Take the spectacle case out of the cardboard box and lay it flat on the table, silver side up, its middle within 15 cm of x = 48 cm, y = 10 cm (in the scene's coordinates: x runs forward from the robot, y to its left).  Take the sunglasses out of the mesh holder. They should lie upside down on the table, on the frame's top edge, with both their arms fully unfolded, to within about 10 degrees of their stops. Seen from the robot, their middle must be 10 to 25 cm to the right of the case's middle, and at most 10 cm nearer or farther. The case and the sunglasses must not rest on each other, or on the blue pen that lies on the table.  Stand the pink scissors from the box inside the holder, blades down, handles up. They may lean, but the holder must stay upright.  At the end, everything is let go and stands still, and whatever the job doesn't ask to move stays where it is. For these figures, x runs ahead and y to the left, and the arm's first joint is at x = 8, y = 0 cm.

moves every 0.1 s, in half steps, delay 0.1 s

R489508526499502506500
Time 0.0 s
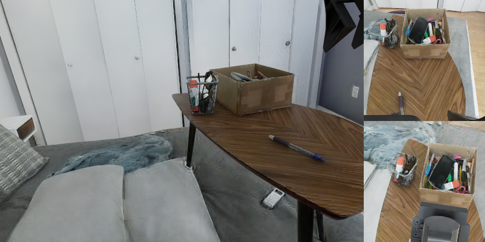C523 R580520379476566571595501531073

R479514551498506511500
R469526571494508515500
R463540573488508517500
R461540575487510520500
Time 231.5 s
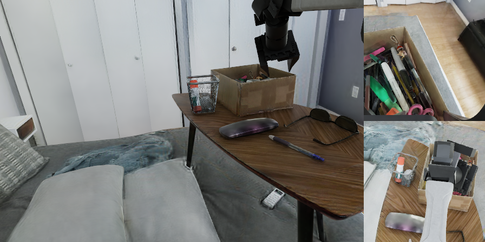C523 R575547445529566569596478482059

R498528501493494478500
R499532506493494478500
R499530506492496483500
R498522504494496489500
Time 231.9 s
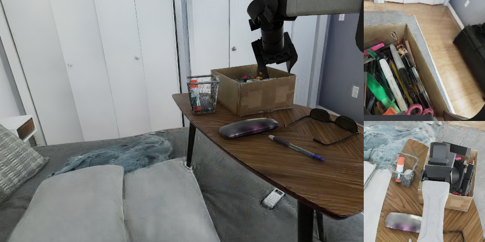C523 R575549445533565569594469484059

R496510505498498494500
R495504506
R494506505
R495514504
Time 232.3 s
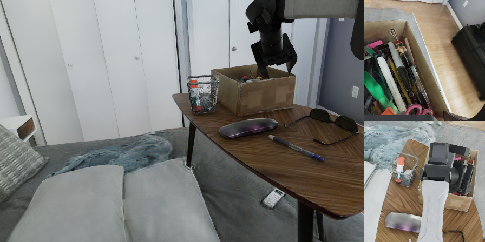C523 R576549445534565568593467484059

R496518501
R496514501
R496504501
R498496501
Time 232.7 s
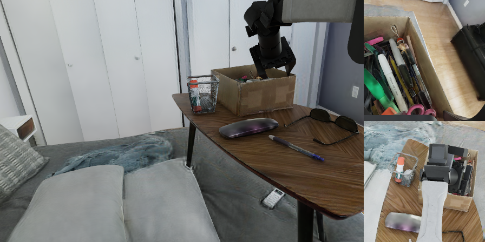C523 R575552445535565567593465486059

R498492501
R500494500
R500494500
R502496499
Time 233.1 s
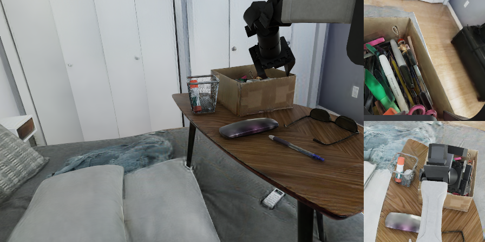C523 R575552445535565568593466486059

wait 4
R502502499500500500505
R503506500502500499505
R502512503
R504508502
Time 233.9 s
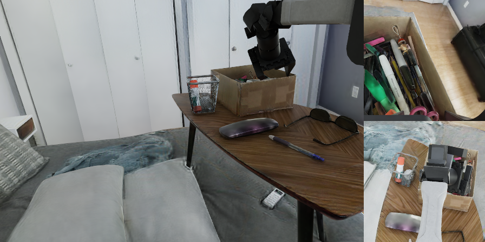C523 R575554446535565568593465486064

R501498504
R501502504
R501504504
R503508500
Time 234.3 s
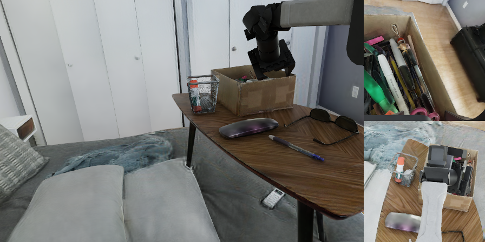C523 R575554446535564568592465485064

R504510499
R504512499
R504508499
R500502500
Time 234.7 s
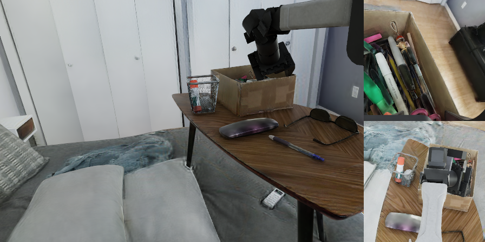C523 R576556447537564568592463485064

hold
R497500500499496506500
R500498500499498506500
R499498498499498506500
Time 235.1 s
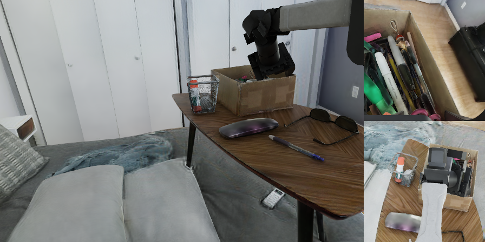C523 R576557447537563568591463485064

R497498500500498507500
R497498500500498507500
R496498498499496506500
R494496499
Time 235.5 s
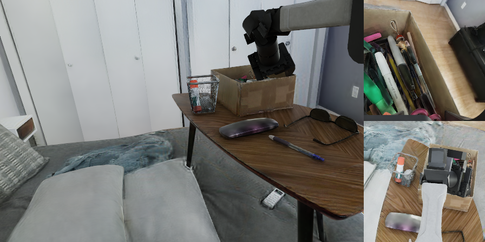C523 R576557447537563568592463485064

R494498499
R494498499
R496496498
hold
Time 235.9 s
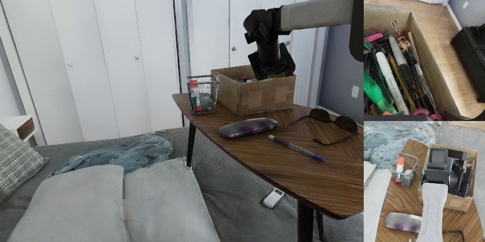C523 R576557447535564568592464486064

hold
hold
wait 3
R503500500
R502500503
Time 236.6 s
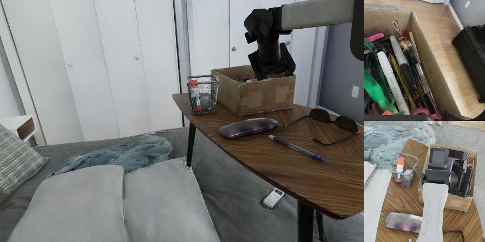C523 R575557446534565568593465487064

R502502503
R502502503
R502504503502502499495
R501504504502502499495
R502506503
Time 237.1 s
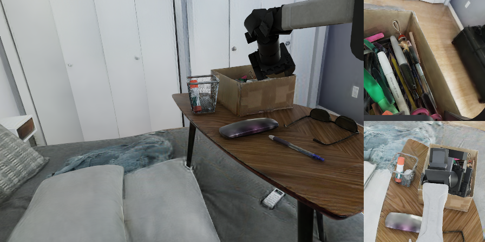C523 R575557446534565568593465487059

R504504505
R504504505
R502504503
R502504503
R504504505
R504504505
R502504503
R502502503
R502504503
R502504503
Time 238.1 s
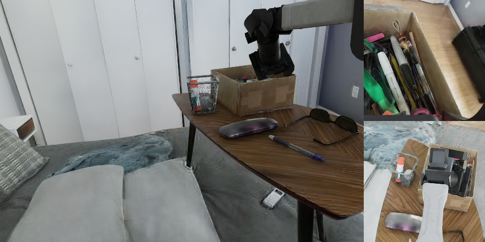C523 R575557447534565568593465487058

R502504503
R501506502
R500508500
R500510500
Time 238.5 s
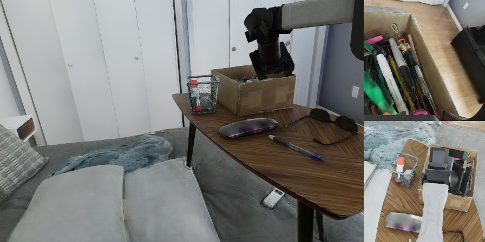C523 R576556447535564569593465486058

R500510500
R500508500
hold
hold
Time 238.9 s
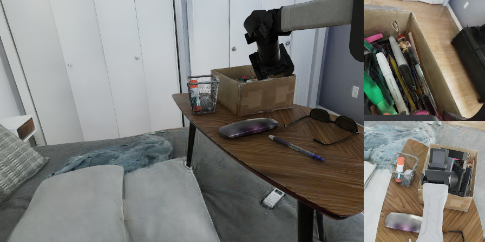C523 R576557447535564568592465486058

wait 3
R500500497498498501494
R500502497498498501494
R499502498498498501488
R498502497498498501488
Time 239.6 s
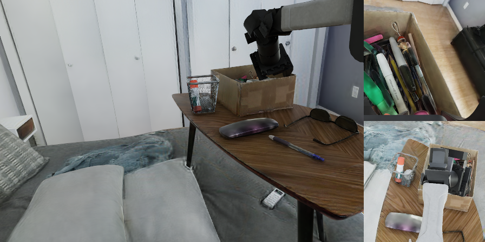C523 R576557447535564569593465486051

R498502497498498501494
R499502498498500501488
R499502498498500501494
R499500498498500501494
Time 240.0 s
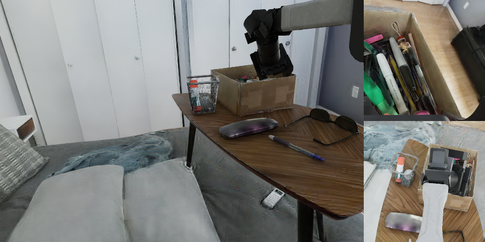C523 R575557447535564569593465486050

R499502498500498500494
R499500498500498500504
hold
R499500496
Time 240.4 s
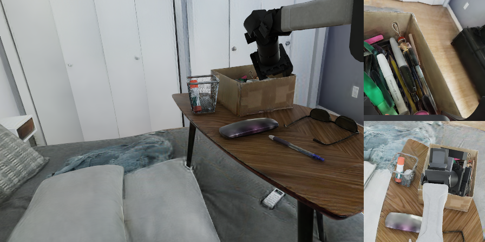C523 R575557447535564569593465486049

R499502496
hold
hold
hold
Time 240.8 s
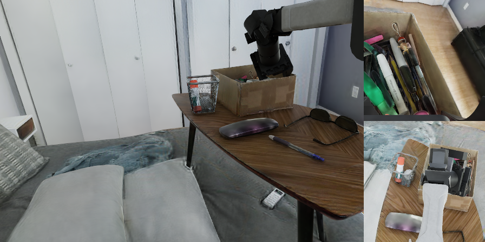C523 R575557447535563569593465486049

hold
R502498499
R503496500500500497500
R503492500
R504490502502500496500
R505490504504500495500
R505488504502500493500
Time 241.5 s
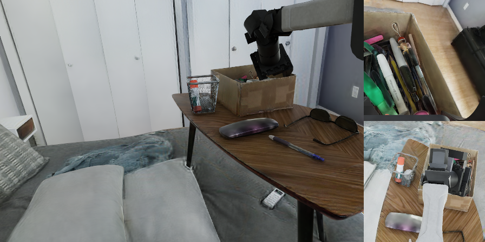C523 R575557447534563569593465486049

R508486504504502492500
R510482507506502491500
R512484506504502492500
R512484506504502492500
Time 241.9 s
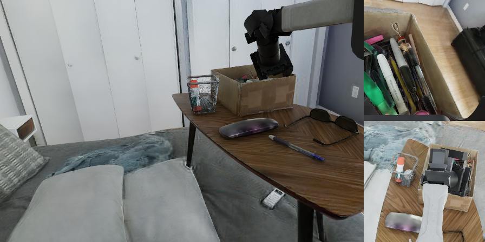C523 R575557447534563570593465486049

R512484506504502492500
R510484507504502492500
R509484506504502492500
R509484506505502494500
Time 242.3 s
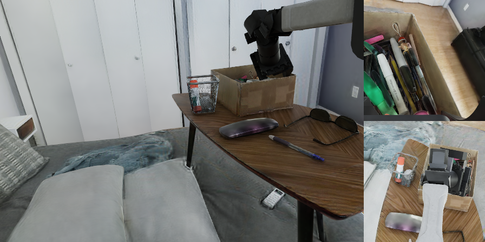C523 R576557447534563570592464486049

R509484506506504495500
R509486506505504496500
R506488505505504496500
R502488506
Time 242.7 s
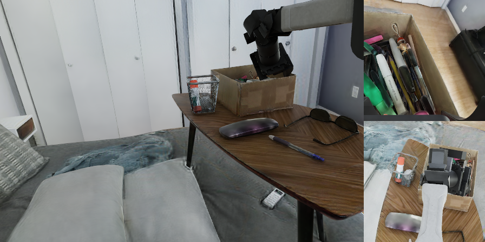C523 R576556448536562570592462486049

R501490504
R497500502501500502504
R494504502
R494504502
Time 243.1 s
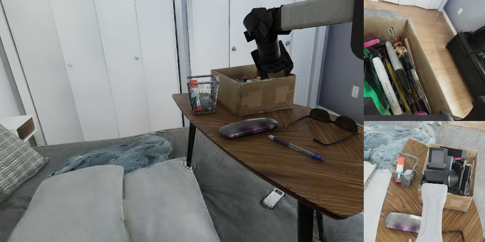C523 R577554448538560570591460484046

R494504502
R496508501
R497510500
R496510498
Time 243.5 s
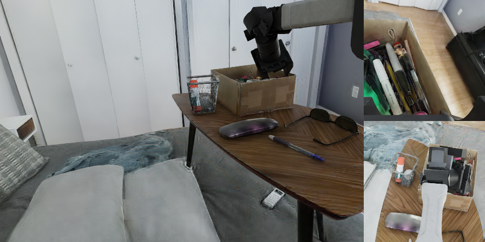C523 R577554448538559571591461484046

R496510498
R496510498
R497510500
R497508500
R497508500
R497508500
R499508498
R499506498
R499506498
R502500499502500499500
R503494500505500494500
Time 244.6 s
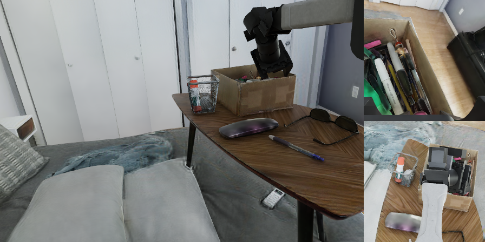C523 R576554448537560571591462485046

R507488500507502492500
R510474497509502488500
R510468497510502487500
R512462496510502487500
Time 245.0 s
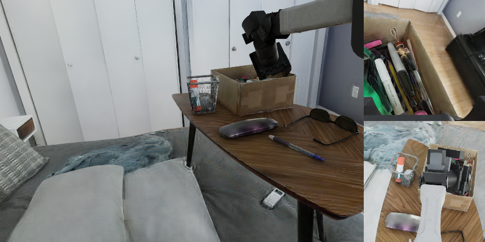C523 R576556449539557573590460483046

R515456496509502488500
R516452498509502488500
R517446500509502488500
R520442500509502488500
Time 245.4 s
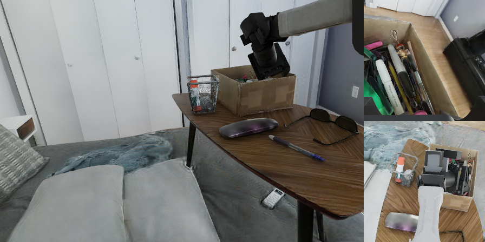C523 R576556449540554574589457483046

R523438500510502490500
R523434500510504490500
R523434497510504493500
R522434499510504493500
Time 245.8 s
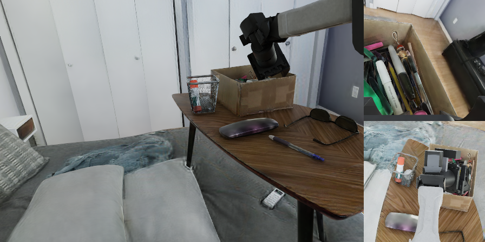C523 R576555450540553575588456484046

R522436499510504493500
R522436499510506493500
R522436499511506494500
R522436499511506494500
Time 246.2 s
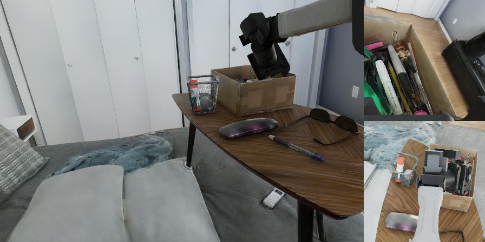C523 R576555450541552575588455484046

R517438500509504496500
R514448499508502497500
R510466500
R507486500
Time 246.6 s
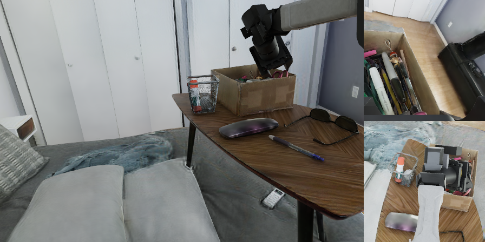C523 R578548450543548576586454480046

R503506500
R498518501
R497520500
R497520500
R497520500
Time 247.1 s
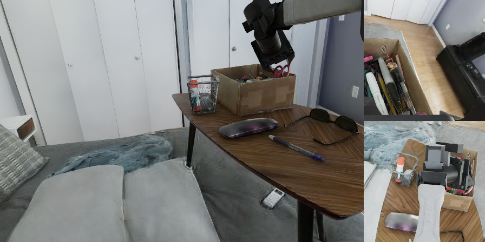C523 R579545450544547577586454479046

R497516500
R497516500
R497516500
R497514500
R497510502
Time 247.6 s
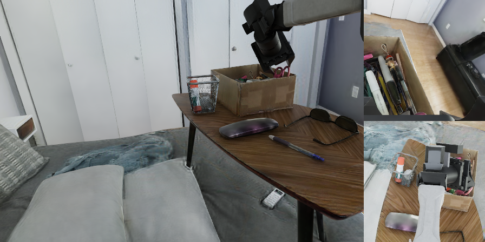C523 R579546450544547576586453479045

R497508502
R497508502
R497508502
R498508501
R498506501
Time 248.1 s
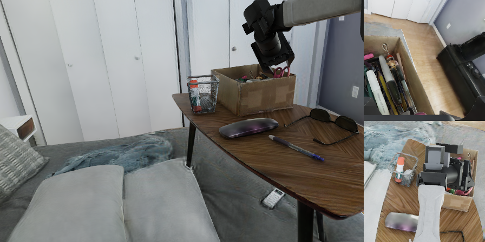C523 R579546450543548577586454480045

R502500503
R505492506502502499500
R509484508
R511470512
R511462512506500498500
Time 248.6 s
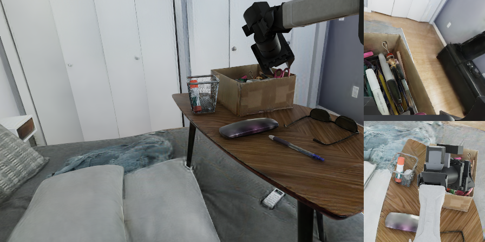C523 R579547450544548576586453480045

R510460513508500497500
R510460510506500495500
R510454513508500497500
R508450511508498494500
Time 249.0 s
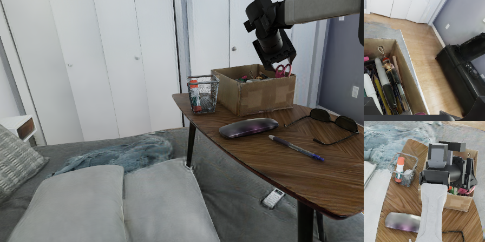C523 R580543451544547577586453480045

R510454510507498492500
R503454510507492490500
R497442512512488489500
R492436509510484487500
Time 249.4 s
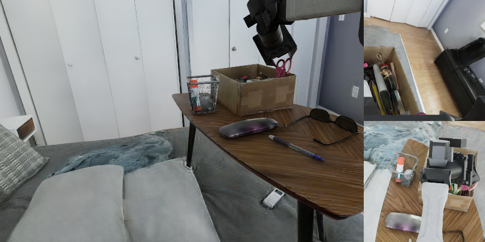C523 R581539454543543579585451480045

R492436499505480484500
R485416496509476486500
R478400494512474486500
R472386489515474486500
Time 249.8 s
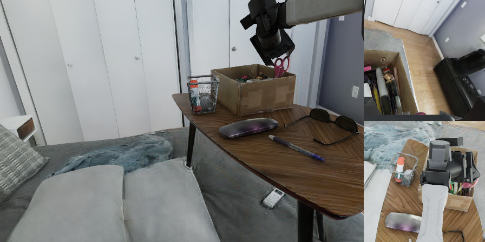C523 R580539456539539583583446487045

R466382485518472487500
R462384483518472487500
R454390479516470485500
R446398478515468486500
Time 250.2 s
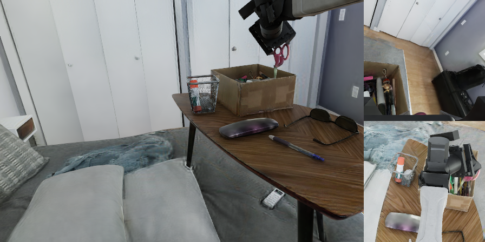C523 R578528457531531590581442492045

R443404478515468486500
R431412479514468492500
R423418478511466494500
R412426476510464497500
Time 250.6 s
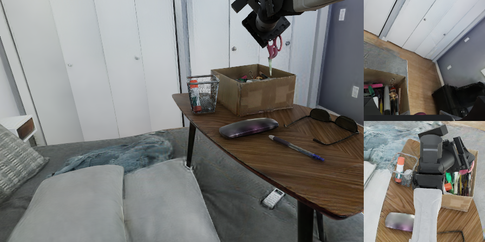C523 R570522456520526595578437501045

R405426477513462500500
R402426477512462503500
R402426474511462502500
R403424475512462503500
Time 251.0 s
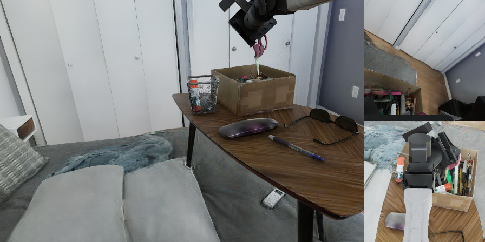C523 R557520455503525597576437514045

R405420477515464504500
R406420478515464506500
R406420481515464506500
R407430483513464508500
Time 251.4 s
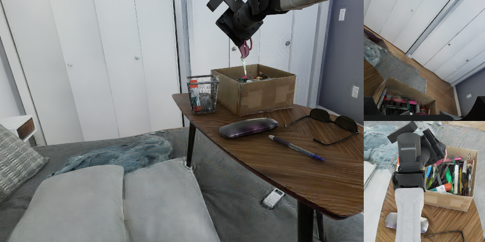C523 R544519453487525596573437526045

R407446483509466506500
R405468484507466502500
R405484487504466502500
R426494488503474500500
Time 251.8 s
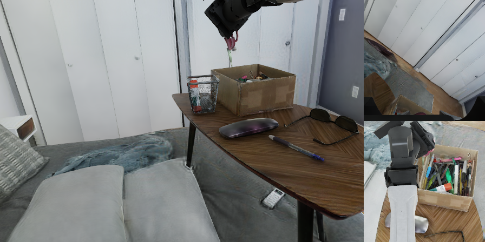C523 R533512452471520594571438535045

R433496488503476500500
R440490488503478500500
R440482488504478502500
R448478487504482502500
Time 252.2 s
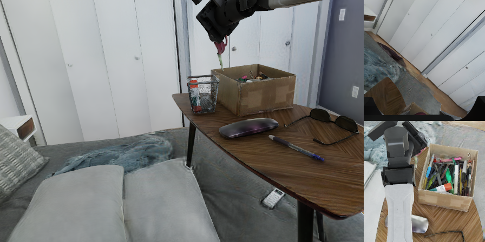C523 R525515451462521590567439543045

R450478487504484502500
R455480487504486502500
R458484487506486501500
R459486489504488499500
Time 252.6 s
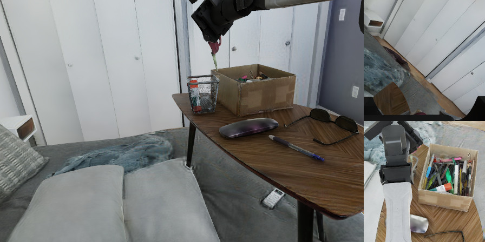C523 R521514451456521587564439547045

R463484488504490499500
R463484488503490500500
R463482488504488502500
R469480489504490502500
